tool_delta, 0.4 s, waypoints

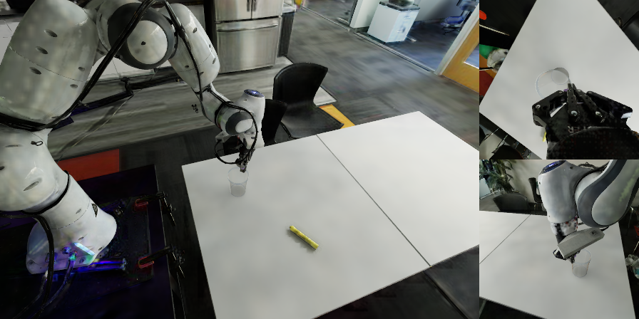R 24 743 651, -9 99 -12, 48 15 86, 5. Camera 849, 1 72 69, 100 -1 0

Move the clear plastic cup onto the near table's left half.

R498502501499498502495
